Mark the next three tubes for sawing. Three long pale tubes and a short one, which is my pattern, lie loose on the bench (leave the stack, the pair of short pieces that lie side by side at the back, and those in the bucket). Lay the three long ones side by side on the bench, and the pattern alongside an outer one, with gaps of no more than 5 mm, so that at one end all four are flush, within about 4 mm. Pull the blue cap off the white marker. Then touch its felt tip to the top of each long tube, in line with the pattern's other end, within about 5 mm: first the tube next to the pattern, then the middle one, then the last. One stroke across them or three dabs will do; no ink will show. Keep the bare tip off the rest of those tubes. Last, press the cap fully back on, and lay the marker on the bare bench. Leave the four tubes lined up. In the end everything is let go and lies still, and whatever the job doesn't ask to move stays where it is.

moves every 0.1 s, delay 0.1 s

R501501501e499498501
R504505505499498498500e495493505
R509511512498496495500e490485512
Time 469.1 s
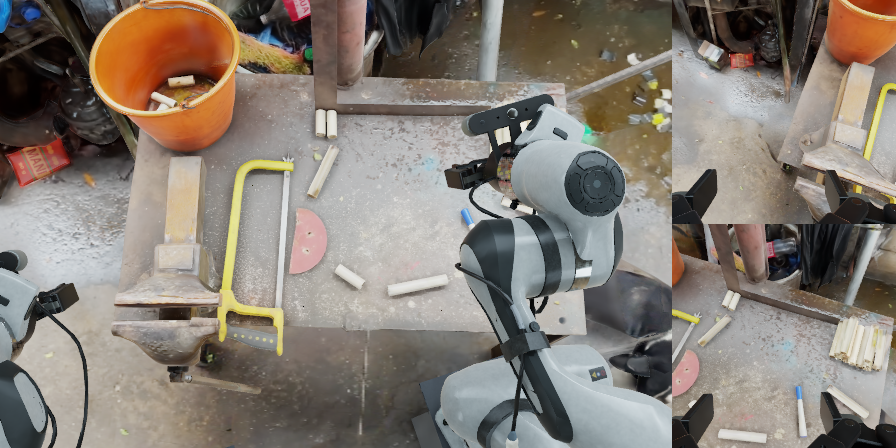C571 R561743359487587547595498530089e589701210 L390745304488588545595497532090e449701165

R515519520497493492500e484474522
R524527528496491489500e476464533
R532536535494490487500e470455544
R539545539492488485500e467450556
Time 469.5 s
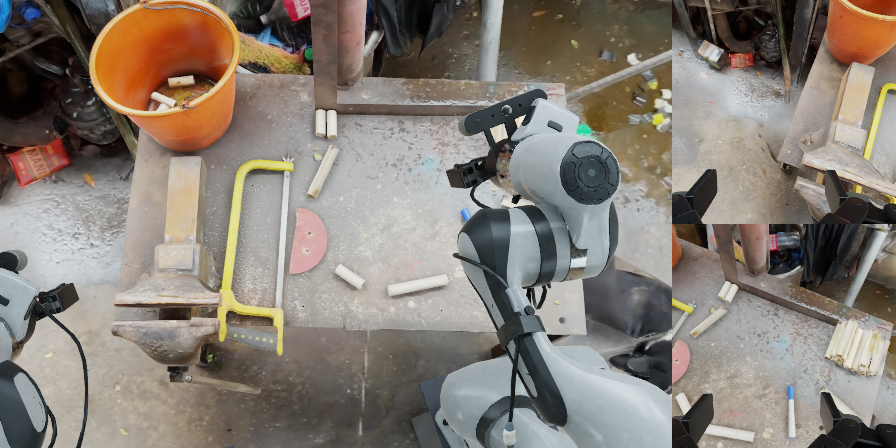C571 R564749364490589544592492539089e585695216 L390745304488588545595497532090e449701165

R544553541490485484500e467447569
R548559540488483484500e470448580
R552564539487481484500e474452590
R554570536486480485500e480457598
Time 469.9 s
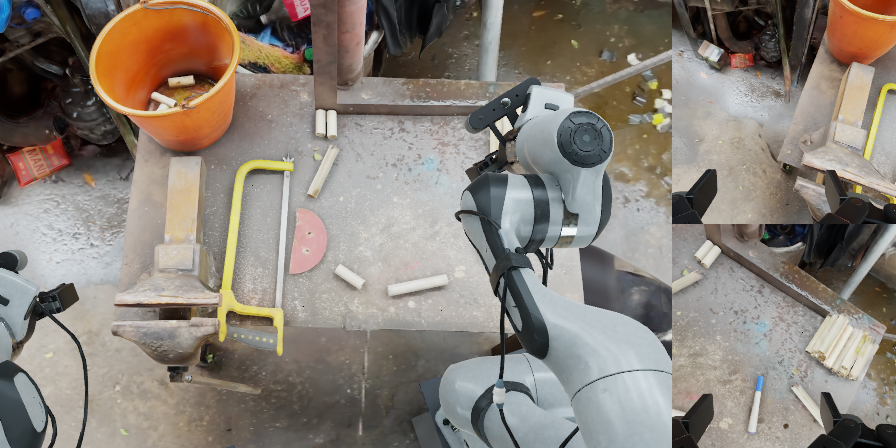C571 R575764372496593536584483552089e578684230 L390745304488588545595497532090e449701165

R556576531485479487500e487465603
R556581524484478489500e495474606
R555583517484477491500e503483605
R553584510485477494500e510493602
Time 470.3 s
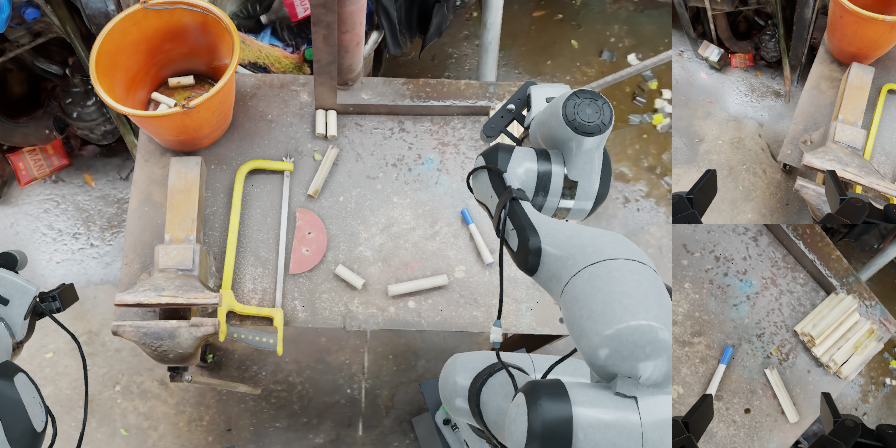C571 R592790378502598520566483574089e575674259 L390745304488588545595497532090e449701165

R549582504486478496500e516501595
R544578499488479498500e521508586
R537572495489481499500e523512576
R531564493491483501500e524515565
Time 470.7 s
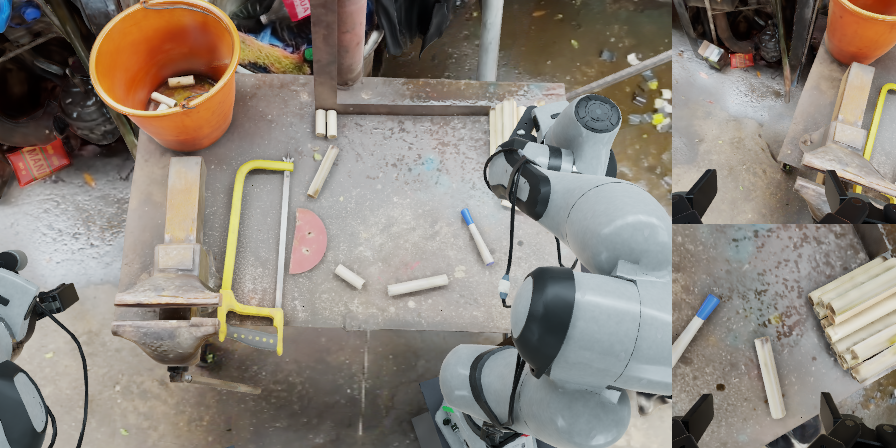C571 R605815376502600507548493588089e578674283 L390745304488588545595497532090e449701165

R526553493493486501500e522516553
R522541494495489501500e519514540
R515526498497492501500e514510526
R508513502499495501500e509506514
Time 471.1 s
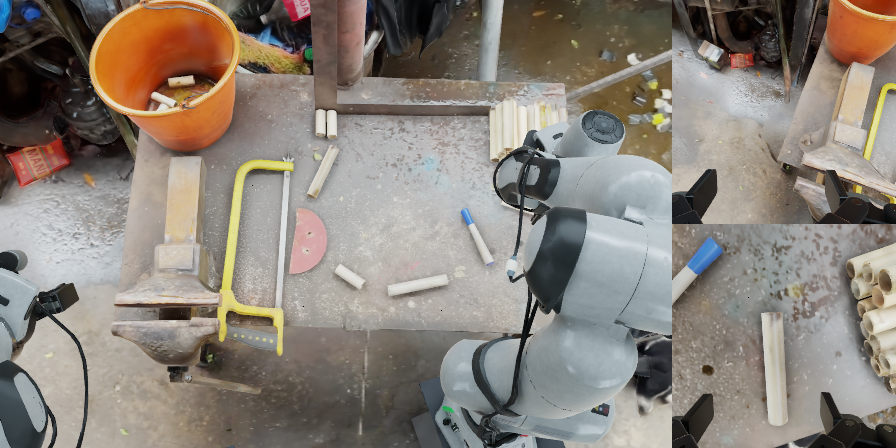C571 R611829372500600501538499593089e583677296 L390745304488588545595497532090e449701165

R504503505500497500500
R502498506
R502497505
R503498504
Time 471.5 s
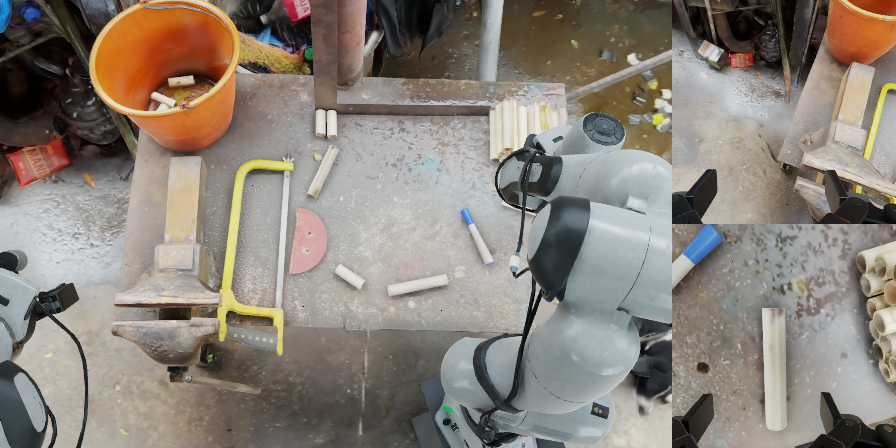C571 R612831372500600500535500594089e585678300 L390745304488588545595497532090e449701165

R504498503
R504498502
R503499501
hold
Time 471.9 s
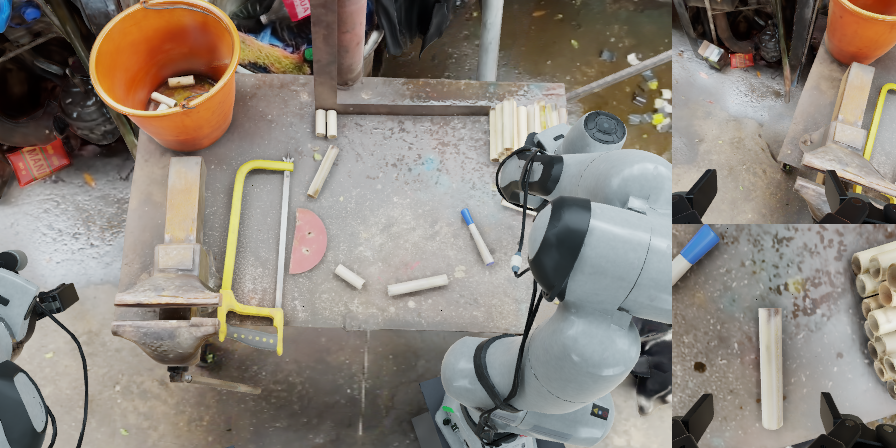C571 R613831373500600500535500594089e585678299 L390745304488588545595497532090e449701165

hold
hold
hold
hold
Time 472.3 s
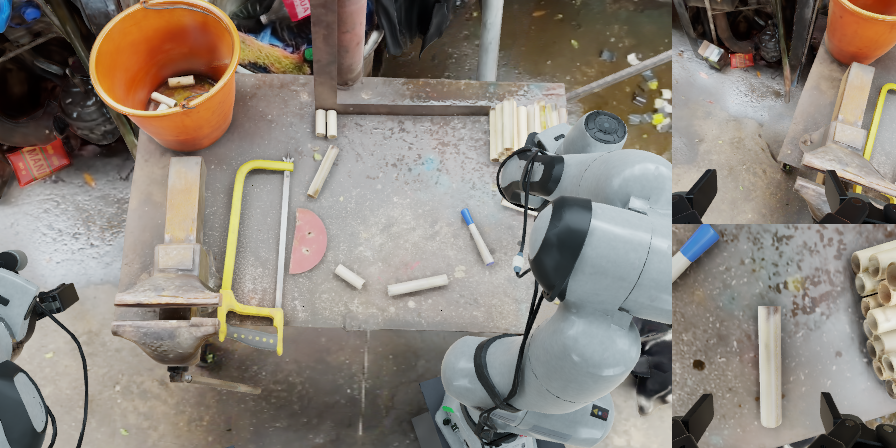C571 R613831373500600500534500594089e585678299 L390745304488588545595497532090e449701165

hold
R500510499500500500460
R501519499500500500460
R502525499500500500460
R502528500500500500478
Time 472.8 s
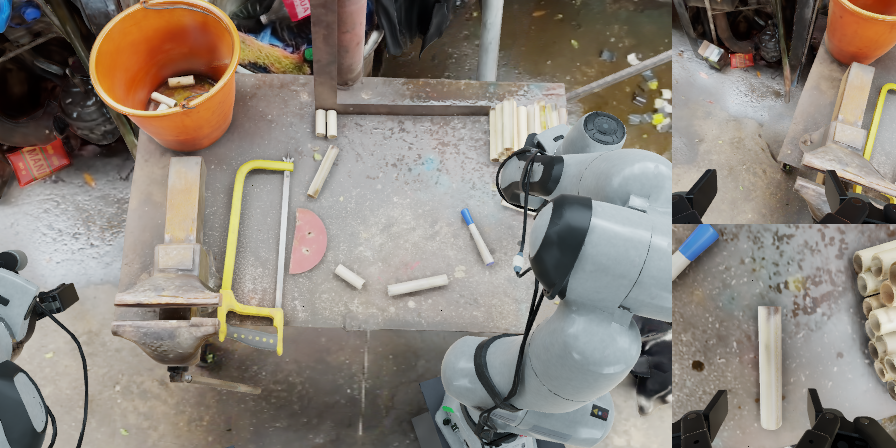C571 R613832373500600500534500594062e586679301 L390745304488588545595497532090e449701165

R502525500500500500494
R503519501
R503512502
R504507502
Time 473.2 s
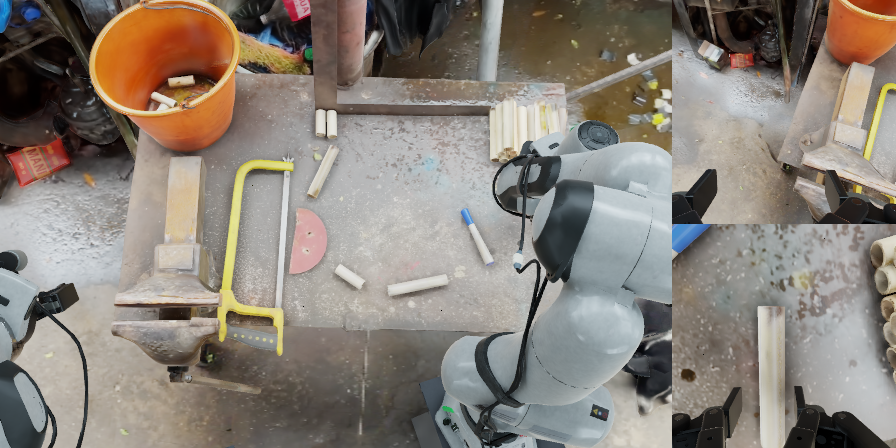C571 R613839372500600500534500594048e588682306 L390745304488588545595497532090e449701165

R503503502500500500494
R503502502500500500494
R503501501500500500489
R502502501500501500494
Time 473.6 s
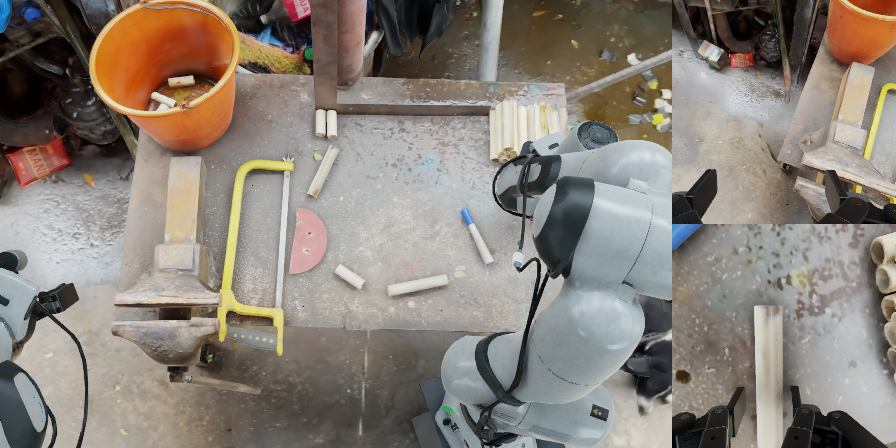C571 R613840373500600500534500594042e588682307 L390745304488588545595497532090e449701165

R502502500500501500489
R501502500500500500494
R501501500500500500489
R501500501500500500494
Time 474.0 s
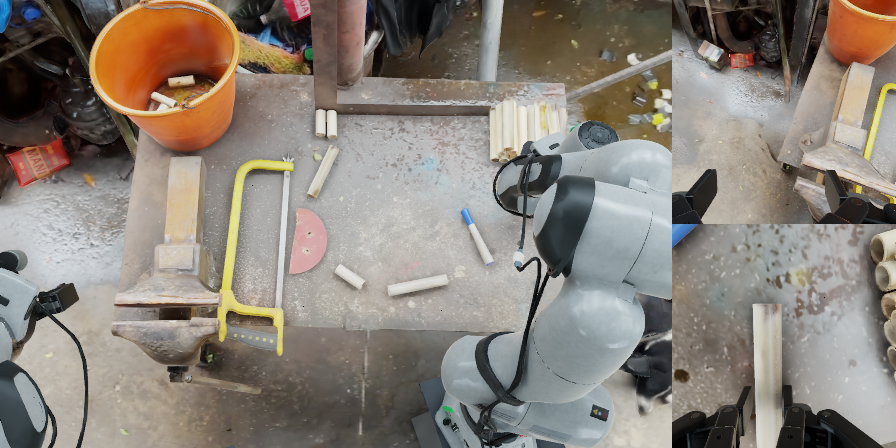C571 R613840373500600500534500594030e588683307 L390745304488588545595497532090e449701165

R501499501500500500470
R501498500500500500475
R500496500500500500476
R500495499500500500477
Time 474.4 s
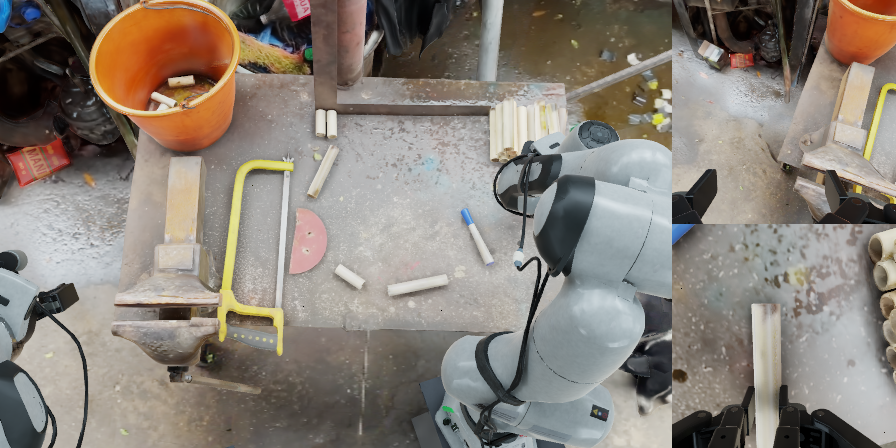C571 R613840373500600500534500594023e588683307 L390745304488588545595497532090e449701165

R500475499500500500477
R500456499500500500477
R499437498
R498423497
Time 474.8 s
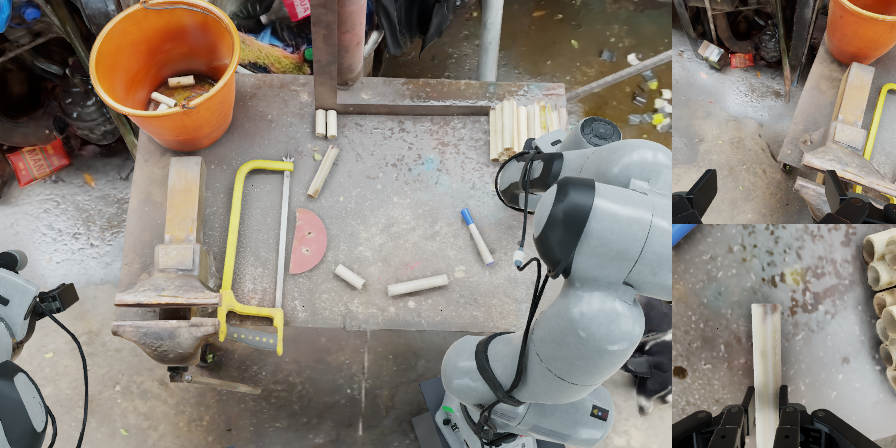C571 R614837374500600499534501594023e588681305 L390745304488588545595497532090e449701165

R497436494
R495455492
R494476490
R493491489
